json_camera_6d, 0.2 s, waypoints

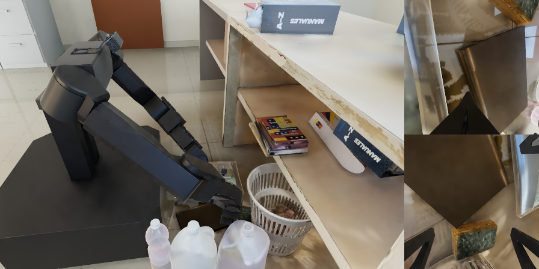R 118 328 1081, 0 52 85, 21 -83 51, 99. L 34 280 1203, 21 97 11, 4 10 -99, 0. Camera 573, 0 -83 -56
{"right": {"position": [0.118, 0.328, 1.081], "rotation": [-0.978, -0.178, 0.106, 0.207, -0.833, 0.513], "gripper": 0.099}, "left": {"position": [0.034, 0.280, 1.203], "rotation": [0.976, -0.215, 0.021, 0.044, 0.101, -0.994], "gripper": 0.000}}

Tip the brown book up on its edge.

{"right": {"position": [0.119, 0.340, 1.090], "rotation": [-0.977, -0.181, 0.110, 0.212, -0.829, 0.517], "gripper": 0.100}, "left": {"position": [0.033, 0.290, 1.206], "rotation": [0.976, -0.217, 0.024, 0.048, 0.105, -0.993], "gripper": 0.000}}
